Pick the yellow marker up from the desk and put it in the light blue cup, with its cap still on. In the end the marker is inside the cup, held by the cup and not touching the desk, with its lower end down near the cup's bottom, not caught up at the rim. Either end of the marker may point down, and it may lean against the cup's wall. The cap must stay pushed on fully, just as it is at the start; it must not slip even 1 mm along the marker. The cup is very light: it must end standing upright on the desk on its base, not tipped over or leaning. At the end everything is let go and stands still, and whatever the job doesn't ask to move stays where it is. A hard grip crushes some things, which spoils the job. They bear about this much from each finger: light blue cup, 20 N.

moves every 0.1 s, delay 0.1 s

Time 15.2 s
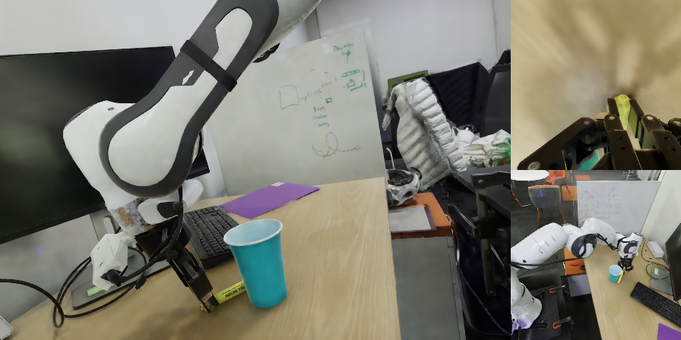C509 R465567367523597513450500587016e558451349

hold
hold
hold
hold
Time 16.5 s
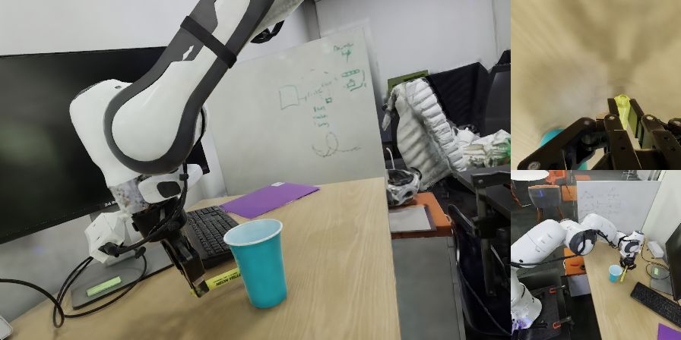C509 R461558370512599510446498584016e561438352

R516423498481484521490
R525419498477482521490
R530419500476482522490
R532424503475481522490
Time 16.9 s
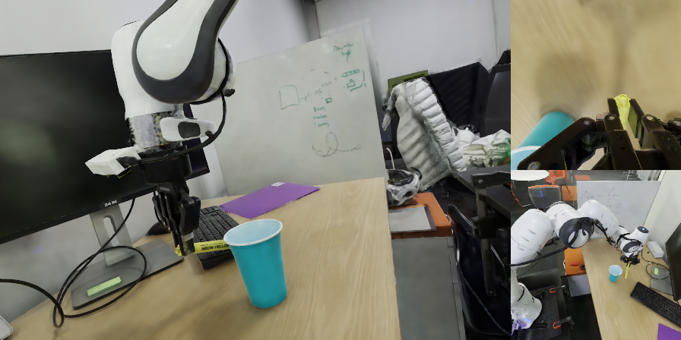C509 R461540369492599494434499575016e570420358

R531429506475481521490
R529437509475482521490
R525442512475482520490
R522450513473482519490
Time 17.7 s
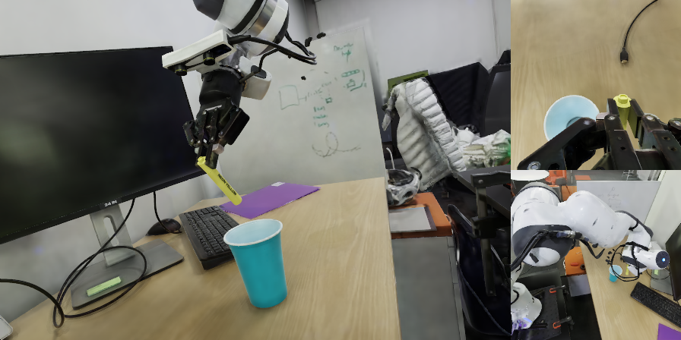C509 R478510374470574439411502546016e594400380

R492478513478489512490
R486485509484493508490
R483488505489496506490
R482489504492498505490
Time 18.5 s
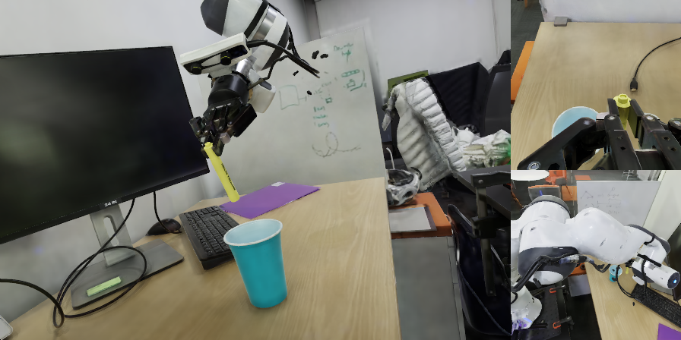C509 R479506376472557423406501535016e593405389

R491493508497500502490
R494496506
R497498503
hold
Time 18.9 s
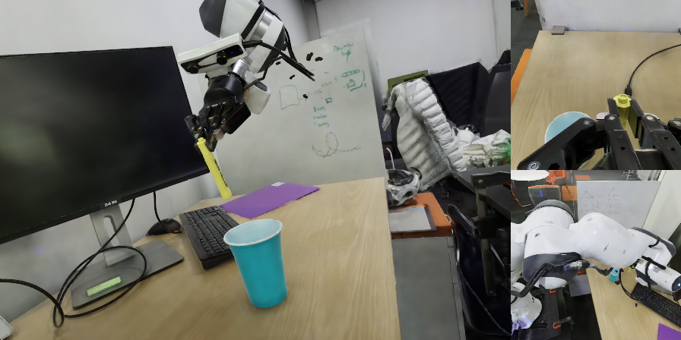C509 R477503378471554421406501535016e592407390

hold
R502500499
R502500499
R502500499
R502500499
hold
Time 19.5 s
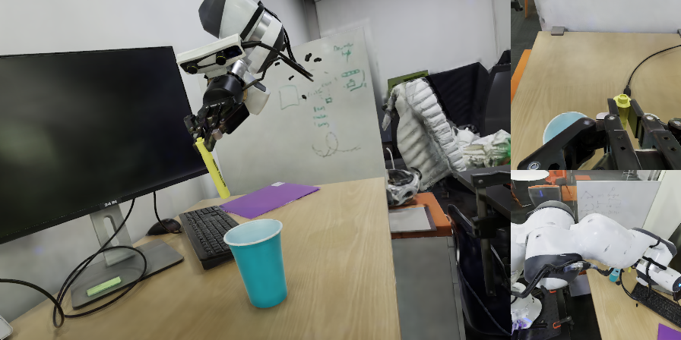C509 R476503378471553421406501535016e592408391

hold
hold
hold
hold
hold
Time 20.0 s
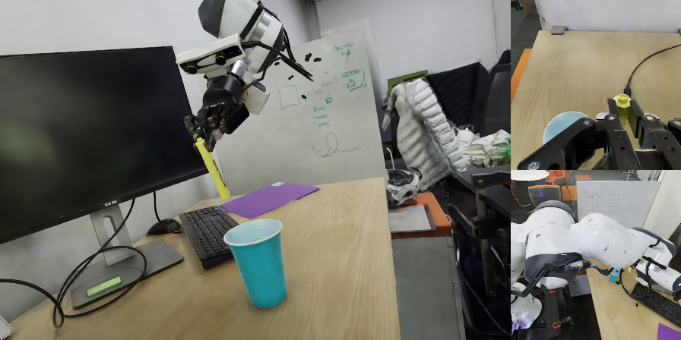C509 R476503378471554421406500535016e592408390

hold
R502501499
R502502499
R501501499
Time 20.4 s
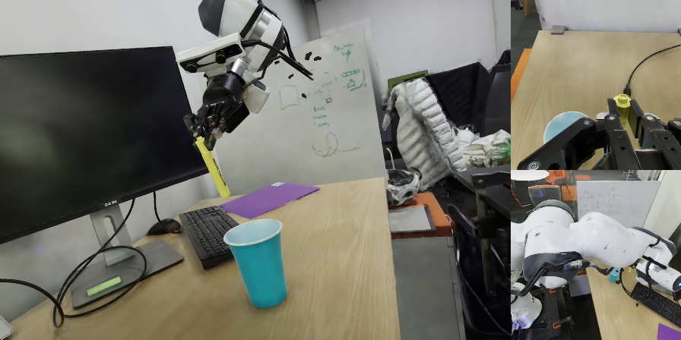C509 R476503378471554421406500535016e592407390

hold
hold
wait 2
R504503493
R508505486
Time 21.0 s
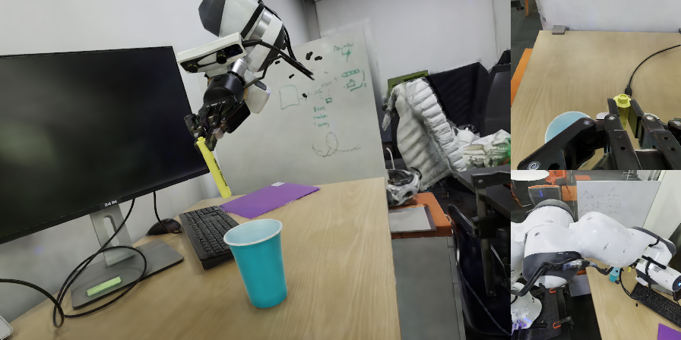C509 R477503378471554421406501534016e592407390

R516512472
R522517462
R524529458
R525538459
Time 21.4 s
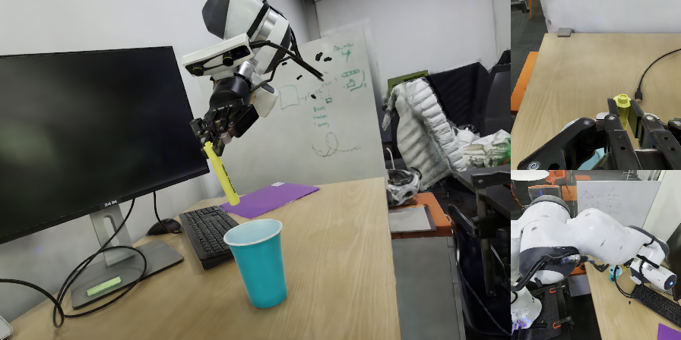C509 R481507371472553420406502534016e593405388

R519549469
R513556478
R505556488
R498556493
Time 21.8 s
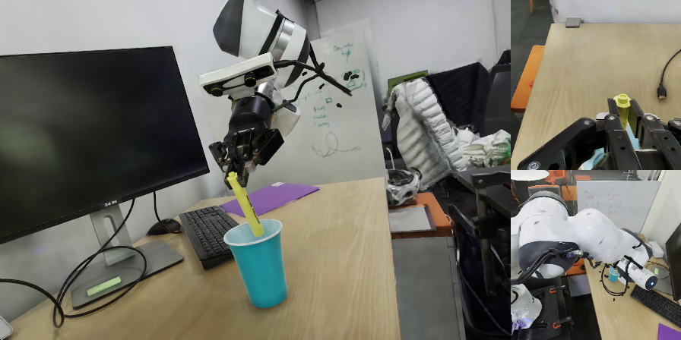C509 R489520361472555421406503535016e592404386

R493549497
R490542498499501503490
R487532499499501503490
R485525500499500503490
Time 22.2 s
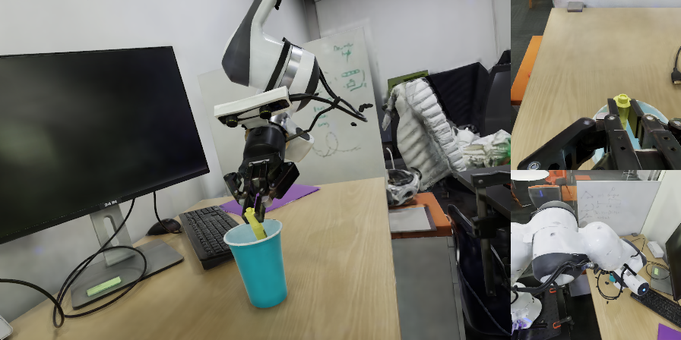C509 R491535360472555421406503535016e588410389

R485518500500500503490
R485515500500500503490
R486512500
R486509500
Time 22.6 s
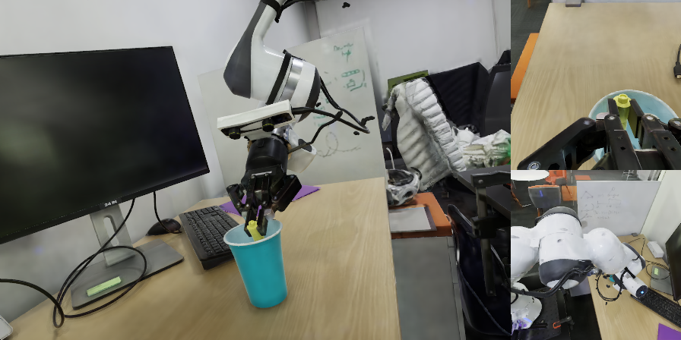C509 R491538360472555421406503535016e587413391

R487507500
R487506500
R488506500
R488506499
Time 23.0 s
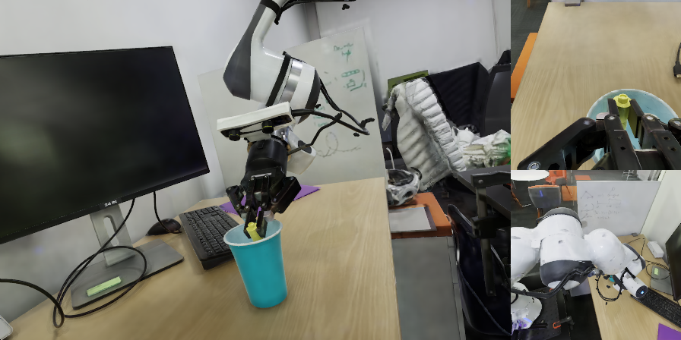C509 R490538360472555421406502535016e586414391

R489506499
R492505498
R495502499
R498500499
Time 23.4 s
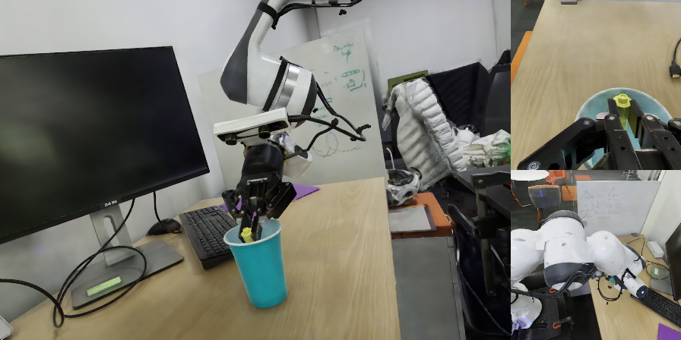C509 R488540360471555421406501535016e585416392

R500498500
R501497500
R502497500
R502498501
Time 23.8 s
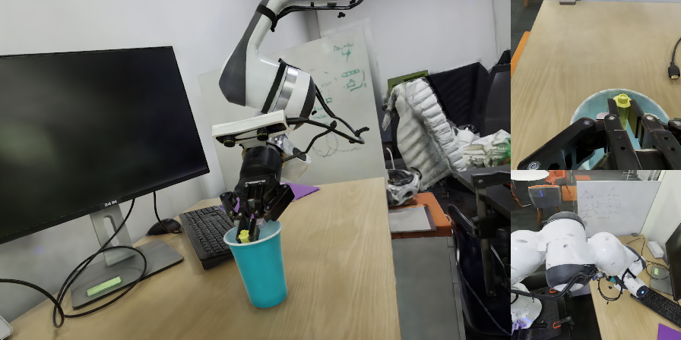C509 R487540360471554421406500535016e584417392

R503498501
R503498501
R503498501
R503499500
R503499499
R503499499
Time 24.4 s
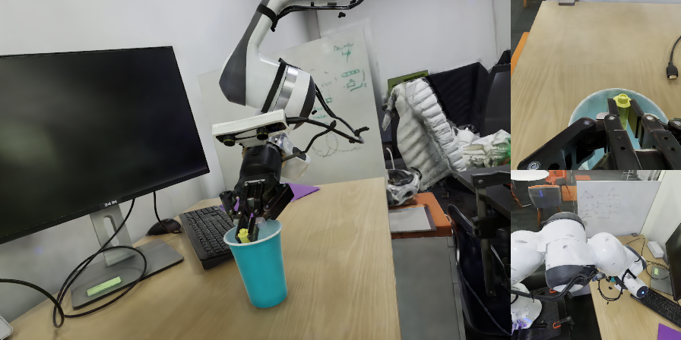C509 R487540360470554421406500535016e585416392

R503499499
R503499499
R502499500
R502499500
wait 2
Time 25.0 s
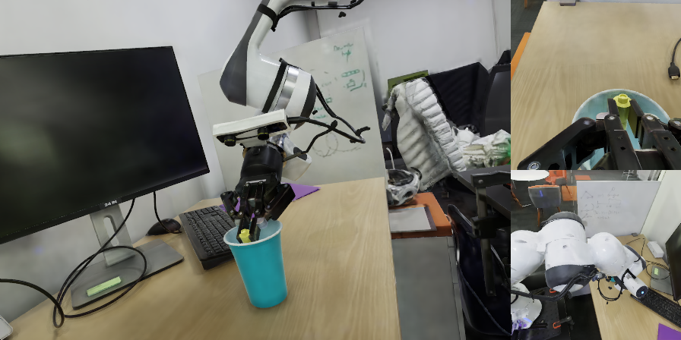C509 R487540360471554421406500535016e585416392

hold
hold
hold
hold
R500499501500500500515
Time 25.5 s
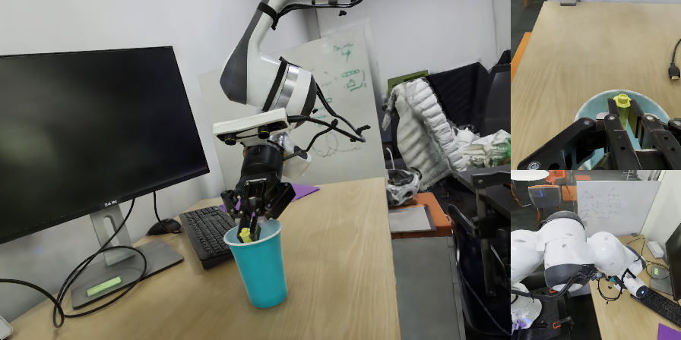C509 R488540360471554421406500535016e585416392

R500497501500500500515
R500497500500500500515
R500497500500500500508
R501492502
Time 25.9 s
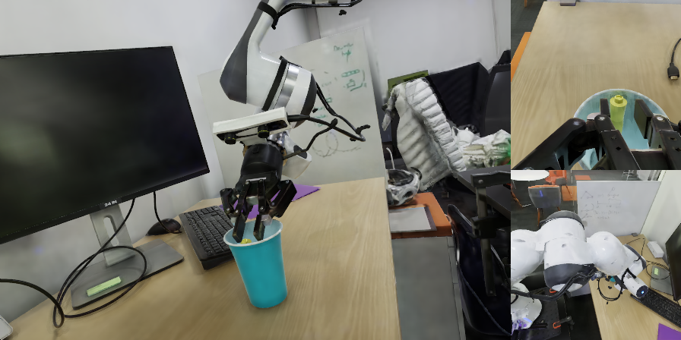C509 R488539360471554421406500535031e585415392

R502487504
R504474509
R507462513
R509453515
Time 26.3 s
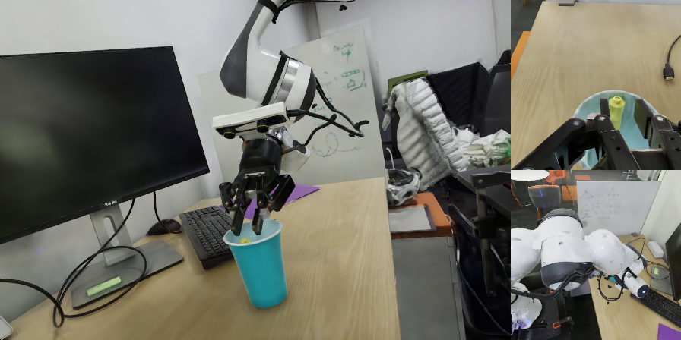C509 R487536362470555422407499536031e587413391

R511448516
R511456513
R510465509
R508479503
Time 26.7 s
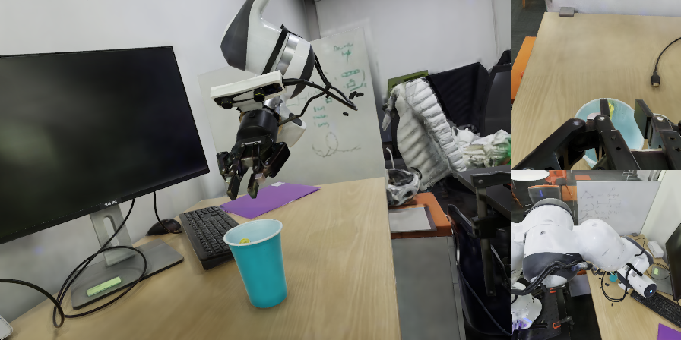C509 R489522368469555423407498536031e593406389

R506489499498499498500
R504496497498499498500
R503498497497499498500
R502498497497499498500
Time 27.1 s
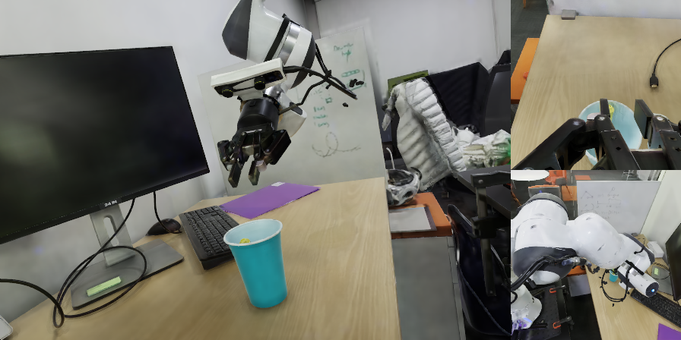C509 R490520368469556423407498536031e595404388

R501497498497499498500
R500498499
R499498501
R498499502
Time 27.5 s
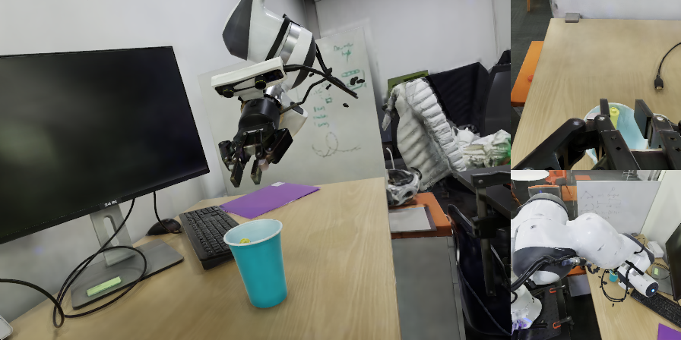C509 R491519367471554421406501535031e595404388

R497500502
R497500501
R497501500
R498502499
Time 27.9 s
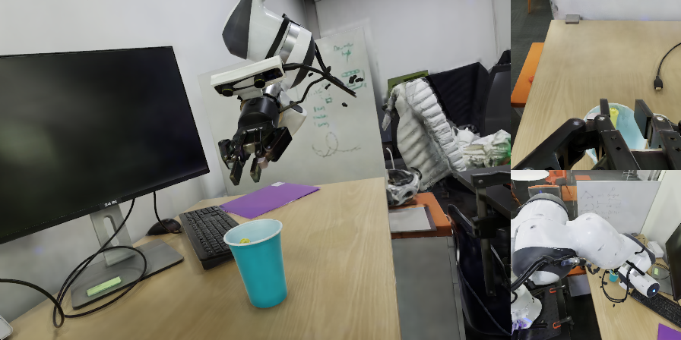C509 R491518368471554421406501535031e595404388

R498503499
R499503499
R499503499
R499502499
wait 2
